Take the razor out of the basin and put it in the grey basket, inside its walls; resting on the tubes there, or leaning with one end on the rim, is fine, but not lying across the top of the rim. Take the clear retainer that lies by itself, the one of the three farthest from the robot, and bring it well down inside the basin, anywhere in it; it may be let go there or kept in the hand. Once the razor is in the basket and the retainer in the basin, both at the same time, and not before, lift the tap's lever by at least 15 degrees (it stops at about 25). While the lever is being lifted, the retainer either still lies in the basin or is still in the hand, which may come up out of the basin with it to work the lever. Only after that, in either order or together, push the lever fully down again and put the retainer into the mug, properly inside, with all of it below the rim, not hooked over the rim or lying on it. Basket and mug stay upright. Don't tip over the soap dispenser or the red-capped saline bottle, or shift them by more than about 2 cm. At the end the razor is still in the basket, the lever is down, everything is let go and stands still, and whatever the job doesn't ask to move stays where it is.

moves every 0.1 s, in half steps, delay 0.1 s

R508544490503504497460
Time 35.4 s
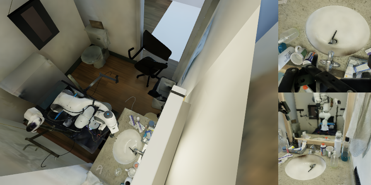C564 R439833305502597476534521591088e326771365

R518588481505510495460
R527640468508516492460
R531672461510522489461
R535688458512524489471
R535690458514524488480
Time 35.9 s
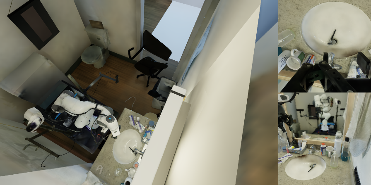C564 R443852301505598478540518590051e332769362

R537688460514524488489
R539686457514526488500
R541684457514526488500
R541686457514526488500
R543688456514524488500
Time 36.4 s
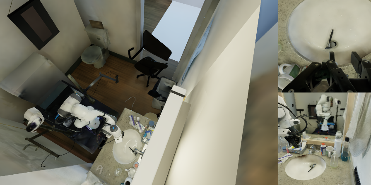C564 R448886294509598484552509585036e351766351

R545690456512524489500
R548692453510520491500
R553692449508518492500
R561690446507514494500
R565694440503512497500
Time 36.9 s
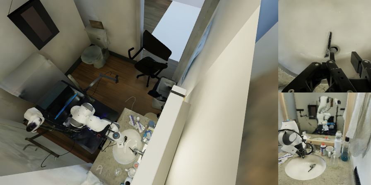C564 R454919288514599490562500578036e378773331

R569696439501508498500
R571698439
R572692443
R571684445
R563652453
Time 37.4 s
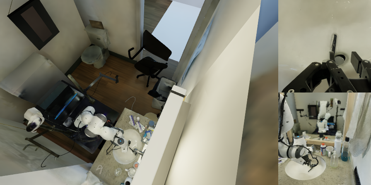C564 R462953280514599492565497576036e402795314

R555622457
R544574468
R533538475
R524512482
R517500485
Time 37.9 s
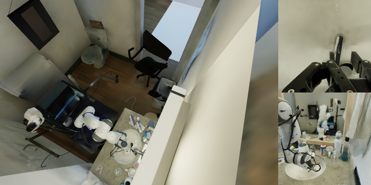C564 R468971276514599492565497576036e412813308

R512496489
R510498491
R507500494
R505500497
R501502498
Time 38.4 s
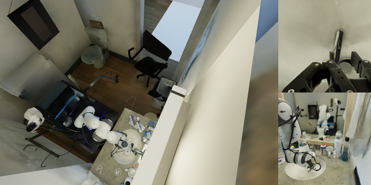C564 R470971274514598491565498576036e413814308

hold
hold
hold
hold
hold
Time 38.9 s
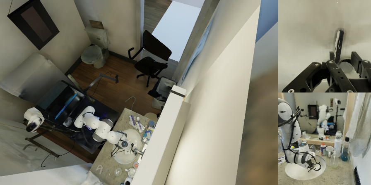C564 R470971274514598490566498575036e413814308

hold
R502506500
R501510498
R503516495
R503518495
R504520493
R504522493499500496500
R504518493
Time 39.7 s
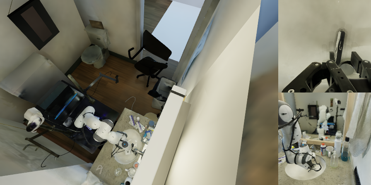C564 R470974274514599490566498576036e414816308

R502518493
R501518496
R503518495
R503516495
R501516496
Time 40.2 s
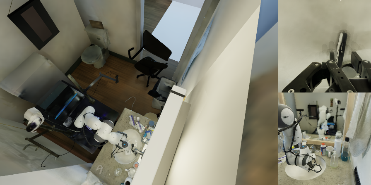C564 R470977273515598490566498576036e415819307

R501514496
R501514496
R501512496
R501512496
R501512498
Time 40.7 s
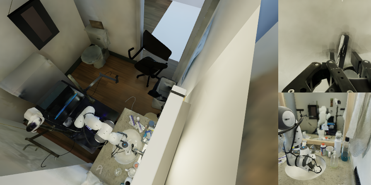C564 R470979273515598490565498576036e415822307

R501512498
R501512498
R500514498
R500518498
R498520499
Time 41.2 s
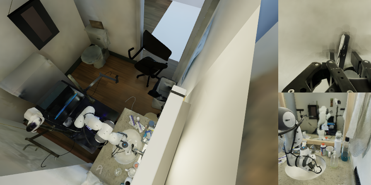C564 R471980273516598490565498576036e415822307

R500500500
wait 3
R498500499500500500464
R498498499500500500464
R498498499500500500468
R498498499500500500477
R498498499500500500486
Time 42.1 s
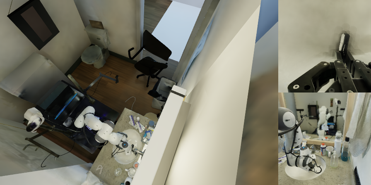C564 R471980272516598489565498576014e415822307

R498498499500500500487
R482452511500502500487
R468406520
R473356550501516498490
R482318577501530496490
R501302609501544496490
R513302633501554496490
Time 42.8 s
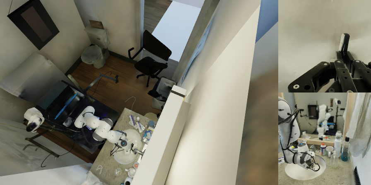C564 R471965276518598488571496570012e412810313

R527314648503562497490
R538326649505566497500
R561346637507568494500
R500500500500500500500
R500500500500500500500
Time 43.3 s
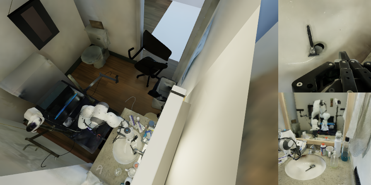C564 R484935299519596481590491543000e408789342

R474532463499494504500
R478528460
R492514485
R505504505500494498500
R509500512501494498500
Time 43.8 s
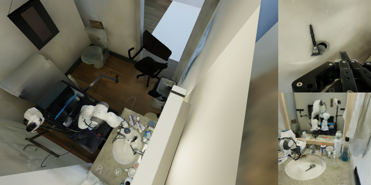C564 R481937295517597480591493542000e408789342

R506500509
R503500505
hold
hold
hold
